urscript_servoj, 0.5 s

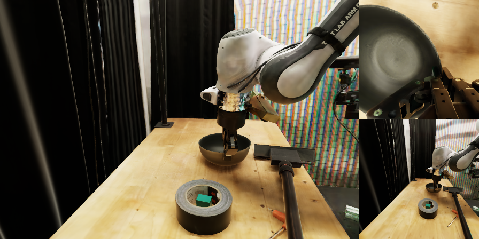R joints -6 -10 0 -150 -18 143 -3, 437 -76 61, 5 -21 -98, -19 96 -21, 4. Camera 419 504 359, 26 -92 -30, -97 -26 -4
servoj([-0.1025, -0.1674, -0.0022, -2.6111, -0.3137, 2.4934, -0.0527])
rq_move(242)

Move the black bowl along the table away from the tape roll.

servoj([-0.0962, -0.2310, -0.0183, -2.5860, -0.2865, 2.4102, -0.0999])
rq_move(254)
